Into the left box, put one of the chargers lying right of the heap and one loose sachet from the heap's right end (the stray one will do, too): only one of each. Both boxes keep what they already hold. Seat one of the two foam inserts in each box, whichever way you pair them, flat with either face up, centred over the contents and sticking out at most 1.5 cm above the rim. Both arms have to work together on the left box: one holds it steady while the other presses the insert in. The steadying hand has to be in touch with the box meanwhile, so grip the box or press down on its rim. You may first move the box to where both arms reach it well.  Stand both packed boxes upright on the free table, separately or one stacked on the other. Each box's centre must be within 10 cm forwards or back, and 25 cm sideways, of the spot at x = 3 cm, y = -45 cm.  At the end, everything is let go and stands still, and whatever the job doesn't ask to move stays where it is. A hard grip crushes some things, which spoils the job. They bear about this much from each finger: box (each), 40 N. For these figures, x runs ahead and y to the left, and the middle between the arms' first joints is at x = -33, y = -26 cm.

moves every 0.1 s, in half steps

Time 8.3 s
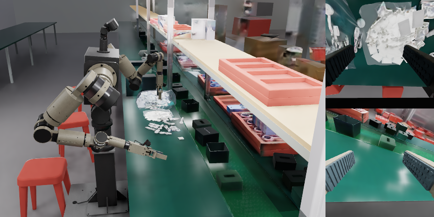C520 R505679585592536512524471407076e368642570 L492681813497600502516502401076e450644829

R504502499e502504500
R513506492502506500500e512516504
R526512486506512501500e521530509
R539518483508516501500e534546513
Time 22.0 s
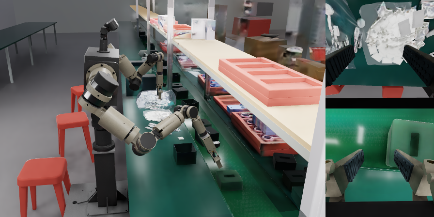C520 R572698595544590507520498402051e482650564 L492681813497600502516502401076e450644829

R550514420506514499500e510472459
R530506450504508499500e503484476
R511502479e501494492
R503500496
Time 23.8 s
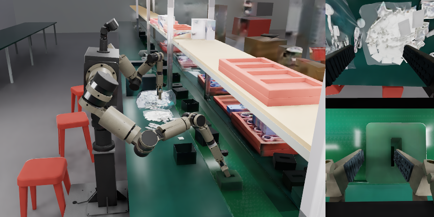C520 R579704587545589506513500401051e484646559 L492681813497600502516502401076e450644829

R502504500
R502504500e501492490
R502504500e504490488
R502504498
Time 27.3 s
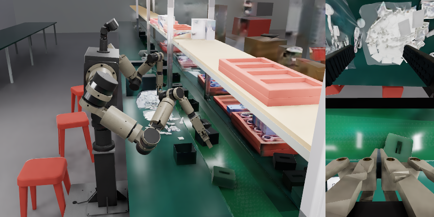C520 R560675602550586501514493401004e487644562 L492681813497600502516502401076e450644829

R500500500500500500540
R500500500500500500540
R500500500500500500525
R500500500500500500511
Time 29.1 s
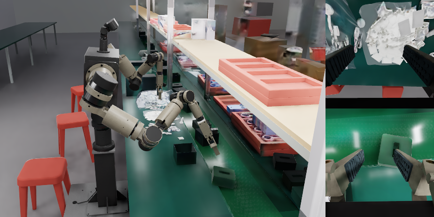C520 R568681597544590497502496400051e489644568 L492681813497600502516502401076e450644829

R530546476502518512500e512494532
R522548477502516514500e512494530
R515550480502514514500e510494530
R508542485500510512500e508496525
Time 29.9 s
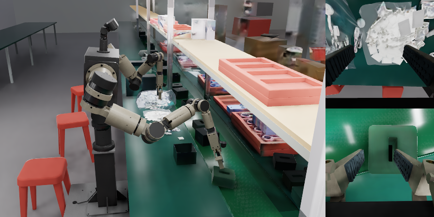C520 R573696591531595494487497401051e492642576 L492681813497600502516502401076e450644829

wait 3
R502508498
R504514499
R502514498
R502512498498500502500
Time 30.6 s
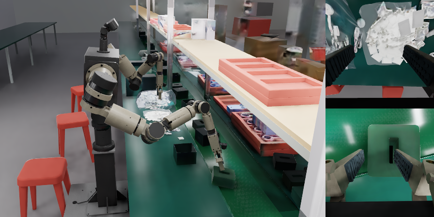C520 R574698591531595493487497401051e492643576 L492681813497600502516502401076e450644829

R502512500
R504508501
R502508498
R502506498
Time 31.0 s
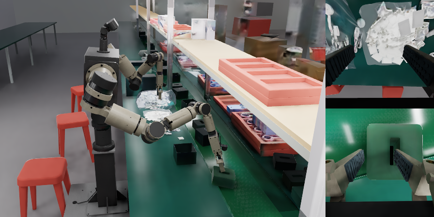C520 R575700591531595493487496401051e492642577 L492681813497600502516502401076e450644829

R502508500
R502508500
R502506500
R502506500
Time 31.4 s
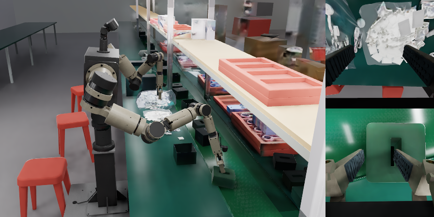C520 R575701591531595493487496401051e492643577 L492681813497600502516502401076e450644829

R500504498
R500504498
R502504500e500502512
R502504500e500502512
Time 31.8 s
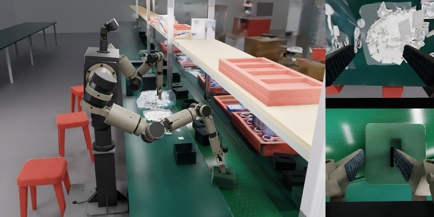C520 R575702591531595493487496401051e492643578 L492681813497600502516502401076e450644829

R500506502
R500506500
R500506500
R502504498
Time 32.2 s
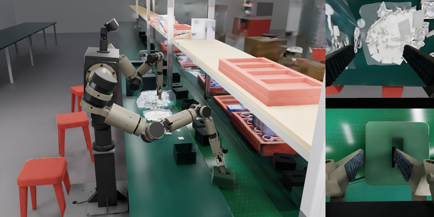C520 R576703591531595493487496401051e491643579 L492681813497600502516502401076e450644829

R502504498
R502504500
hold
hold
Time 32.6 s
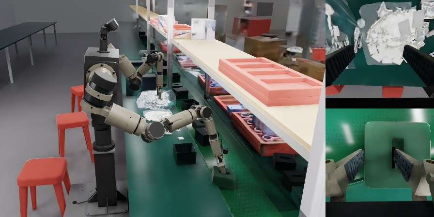C520 R576704591531595493487496401051e492643579 L492681813497600502516502401076e450644829

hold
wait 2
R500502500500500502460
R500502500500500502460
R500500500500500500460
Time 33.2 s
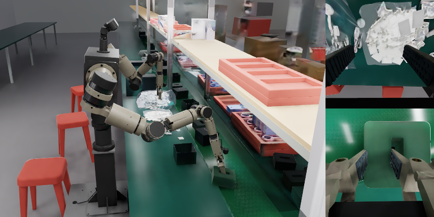C520 R576704591530595493488496401035e492643579 L492681813497600502516502401076e450644829

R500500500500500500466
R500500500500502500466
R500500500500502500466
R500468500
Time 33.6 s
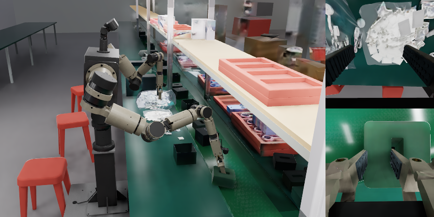C520 R576703591530595492487496401035e492643579 L492681813497600502516502401076e450644829

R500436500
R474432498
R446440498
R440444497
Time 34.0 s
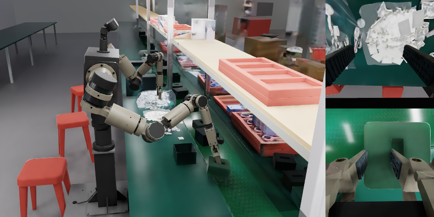C520 R568689590530595492487496401035e492643576 L492681813497600502516502401076e450644829

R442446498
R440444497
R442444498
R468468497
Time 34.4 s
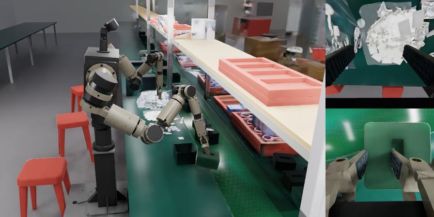C520 R556678589530595492487496401035e490645574 L492681813497600502516502401076e450644829

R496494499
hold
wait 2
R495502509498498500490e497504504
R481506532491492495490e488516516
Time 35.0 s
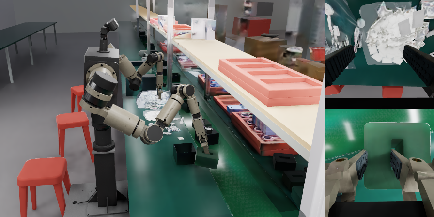C520 R554678591531595491489494401035e489646575 L492681813497600502516502401076e450644829

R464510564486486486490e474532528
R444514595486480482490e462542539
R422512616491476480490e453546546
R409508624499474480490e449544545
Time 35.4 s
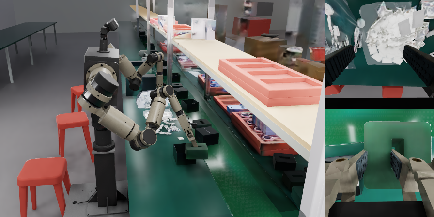C520 R540679613546588490503487401035e481654583 L492681813497600502516502401076e450644829

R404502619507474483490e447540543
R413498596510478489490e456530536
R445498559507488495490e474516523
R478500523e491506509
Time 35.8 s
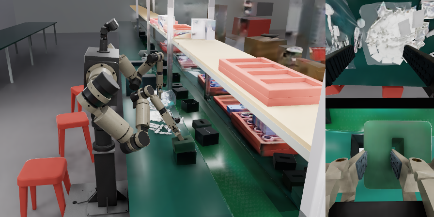C520 R526679629553585500514491401035e473660589 L492681813497600502516502401076e450644829

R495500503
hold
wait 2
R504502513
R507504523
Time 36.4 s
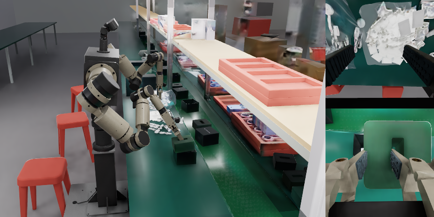C520 R526680631553585500514491401035e473660590 L492681813497600502516502401076e450644829

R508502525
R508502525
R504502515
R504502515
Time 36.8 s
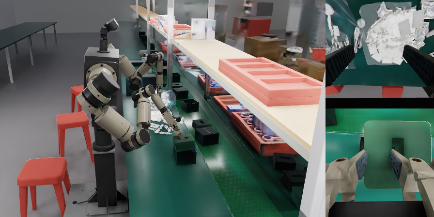C520 R527680636553585500514491401035e474659593 L492681813497600502516502401076e450644829

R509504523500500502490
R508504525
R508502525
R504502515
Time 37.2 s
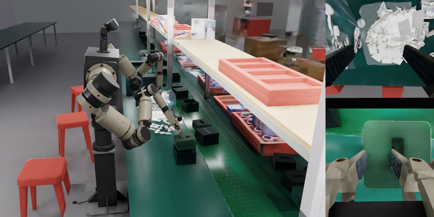C520 R529681641553585500514491401035e475657597 L492681813497600502516502401076e450644829

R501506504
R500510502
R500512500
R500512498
